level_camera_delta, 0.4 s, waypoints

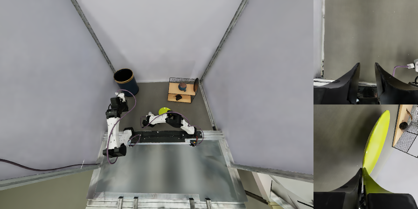R 21 913 347, 39 62 68, 33 -78 52, 3. L -322 716 380, -7 71 70, 100 1 9, 32. Camera 962, -4 87 49, 100 4 0

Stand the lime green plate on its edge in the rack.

R517403532515506531497 L500500499501500499500
